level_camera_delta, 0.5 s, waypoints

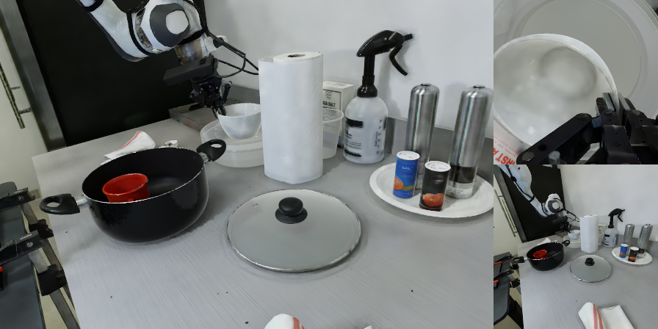R -100 261 885, 24 97 10, -95 21 25, 7. Camera 384, -4 43 90, 100 10 0

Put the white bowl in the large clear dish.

R506536504500499498493
